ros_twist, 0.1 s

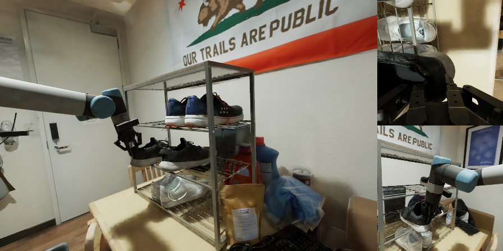R 576 117 303, 23 -2 -97, -97 9 -23, 15. Camera 222 -645 506, 69 72 -12, 71 -70 -7

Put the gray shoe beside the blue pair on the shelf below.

twist: {linear: {x: 0.000, y: 0.000, z: 0.000}, angular: {x: 0.00, y: 0.00, z: 0.00}}
gripper: {position: 0.000}
